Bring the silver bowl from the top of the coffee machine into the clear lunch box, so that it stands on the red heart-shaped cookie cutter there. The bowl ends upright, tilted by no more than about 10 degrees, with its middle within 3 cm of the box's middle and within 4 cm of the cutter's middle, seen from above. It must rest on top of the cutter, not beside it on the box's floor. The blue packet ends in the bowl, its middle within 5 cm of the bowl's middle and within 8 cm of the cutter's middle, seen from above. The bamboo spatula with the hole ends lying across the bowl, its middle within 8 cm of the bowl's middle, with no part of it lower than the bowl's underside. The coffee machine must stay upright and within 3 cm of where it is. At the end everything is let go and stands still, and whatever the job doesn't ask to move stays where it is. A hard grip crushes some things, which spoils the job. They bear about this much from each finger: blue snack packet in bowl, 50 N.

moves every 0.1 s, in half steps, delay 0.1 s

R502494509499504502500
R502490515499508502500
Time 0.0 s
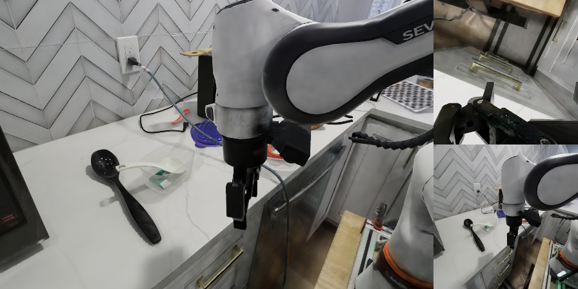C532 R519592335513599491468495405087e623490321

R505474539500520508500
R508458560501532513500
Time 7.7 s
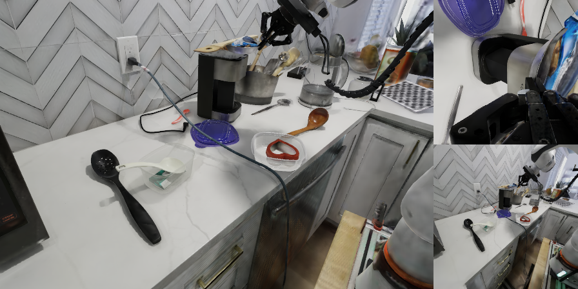C532 R534541467445579527427439531003e609487336

R554502405496446507498
R552510407496446507498
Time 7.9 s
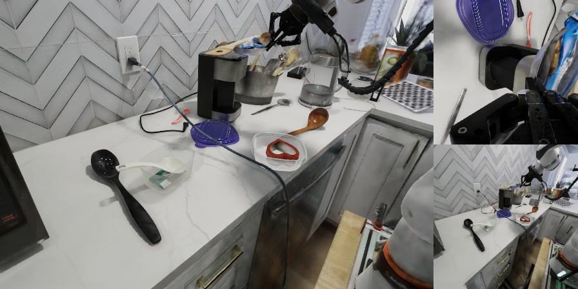C532 R539541462443580519423440521003e612488335

R547520408496446507498
R545528409497446510498
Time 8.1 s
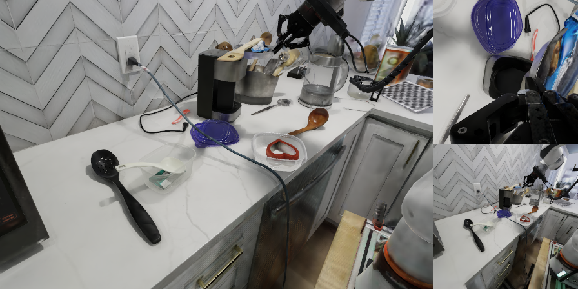C532 R544542457441580510420440511003e613488334

R543538410497448510498
R540546412497448510498
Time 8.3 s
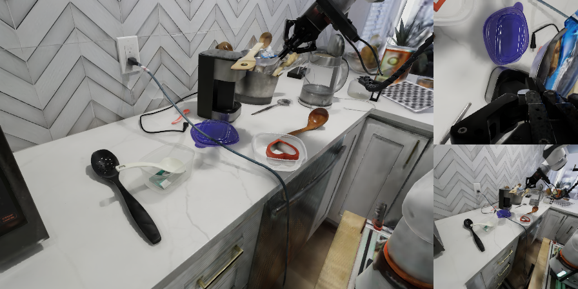C532 R549545452441581502419441501003e615488334

R539552409495448509498
R539556409495448509498
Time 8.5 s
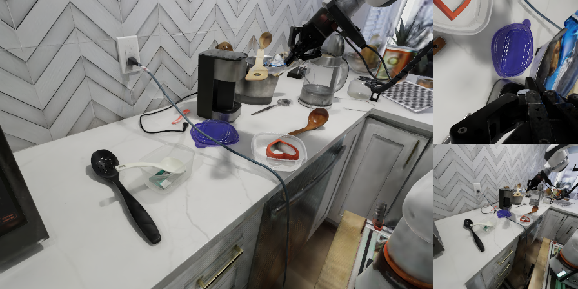C532 R553549448441580494420440491003e616488334

R540560412496448507498
R541564414496446505498
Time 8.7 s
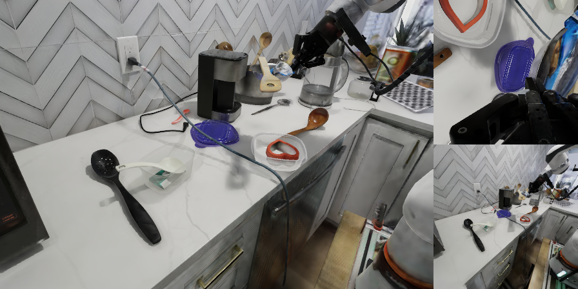C532 R556553442441579486423439481003e617488334

R538564419497450503498
R534560426498452501498
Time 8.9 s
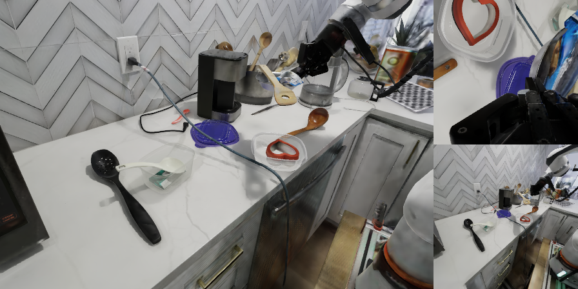C532 R559558437442579478427438471003e617488335

R524544440498464501498
R516530451498472501498
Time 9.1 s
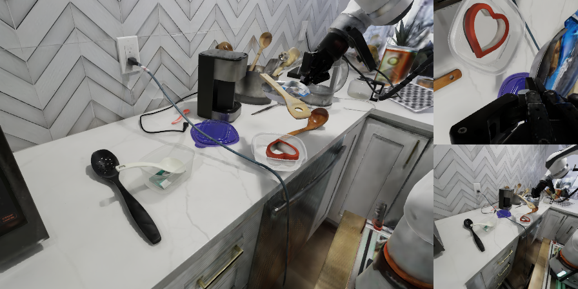C532 R562563433445579472430438463003e617488336

R509514463498482501498
R504504470497490503498
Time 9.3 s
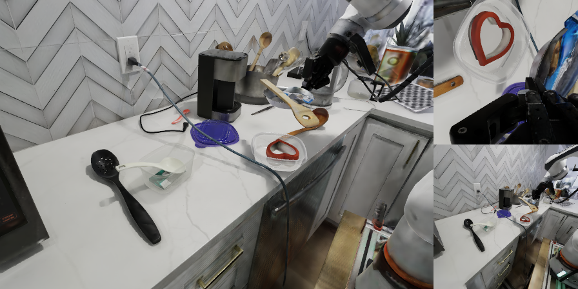C532 R563566431447579469432439459003e617488336

R503498476497494503498
R502496478497496503498
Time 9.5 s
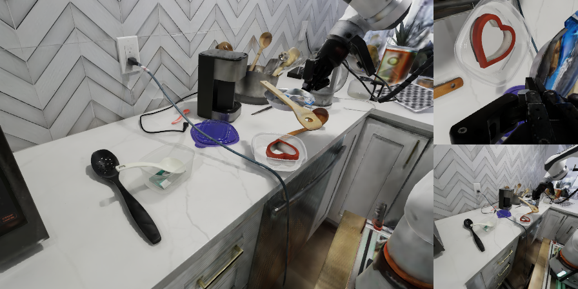C532 R564566431448579468433439458003e617488336

R502496478
R500496477
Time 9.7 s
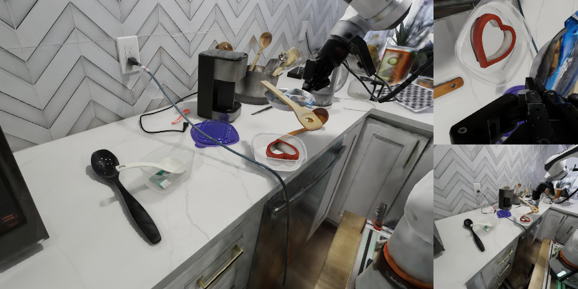C532 R564566430448579468434439457003e617488336

R500496479
R500496485
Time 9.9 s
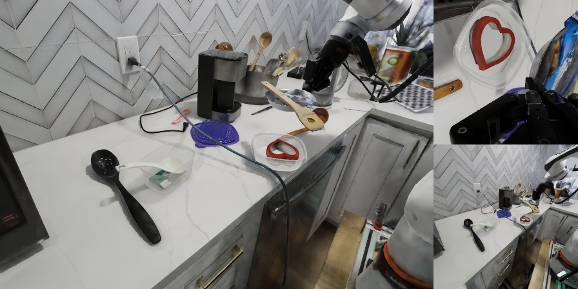C532 R564567429448578466434438457003e617488336

R499496489
R500494494
